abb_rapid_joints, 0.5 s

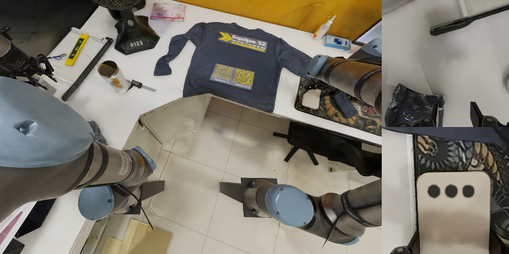R joints -109 -114 -106 -49 90 1, 500 -615 35, 0 0 -100, -34 -94 0, 79. L joints -42 -89 -104 -77 90 -2, 417 569 239, 0 0 -100, 76 -64 0, 42. Camera 73 1 759, 31 1 -95, 2 -100 -1
T_ROB_R: MoveAbsJ [-108.8,-114.2,-106.4,-49.2,90.3,0.7], vmax, fine, tool0;
T_ROB_R: g_MoveTo 79.2;
T_ROB_L: MoveAbsJ [-42.3,-89.4,-103.9,-77.1,90.4,-2.4], vmax, fine, tool0;
T_ROB_L: g_MoveTo 41.5;

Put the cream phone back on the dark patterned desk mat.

T_ROB_R: MoveAbsJ [-109.4,-116.2,-106.5,-47.0,90.2,0.1], vmax, fine, tool0;
T_ROB_R: g_MoveTo 39.1;
T_ROB_L: g_MoveTo 42.2;
